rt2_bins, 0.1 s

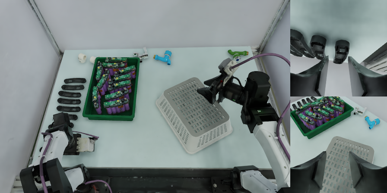R 302 -168 280, 63 76 -18, 77 -64 -1, 42. L 154 434 36, 11 27 -96, -99 -6 -13, 36. Camera -177 4 963, 54 6 -84, 2 -100 -6

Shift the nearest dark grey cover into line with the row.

0 128 128 128 128 128 128 131 127 128 126 127 131 128 149
